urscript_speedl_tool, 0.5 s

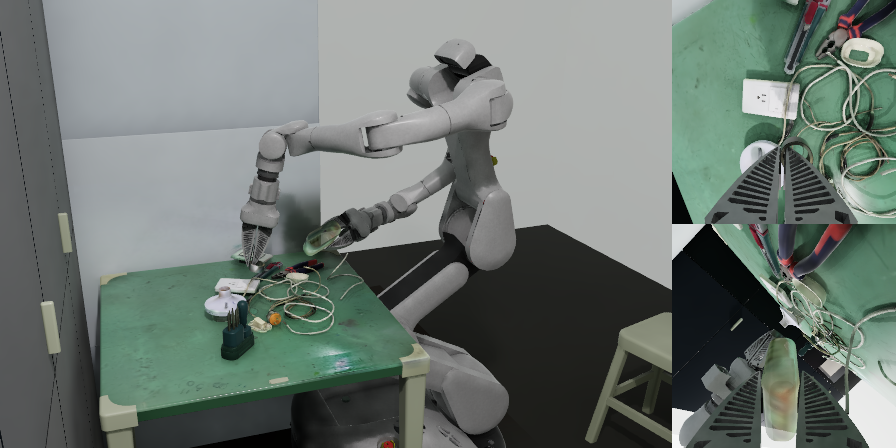R -33 742 1906, -65 2 -76, 54 71 -45, 49. L -233 748 1751, -21 98 -4, 98 21 -1, 5. Camera 877, 0 34 94, 100 0 0

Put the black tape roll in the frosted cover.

speedl(in_tool([0.000, 0.000, 0.000, 0.00, 0.00, 0.00]), a=5) # right
rq_move(172) # right
speedl(in_tool([-0.020, 0.101, -0.101, -0.22, -0.06, -0.34]), a=5) # left
rq_move(253) # left
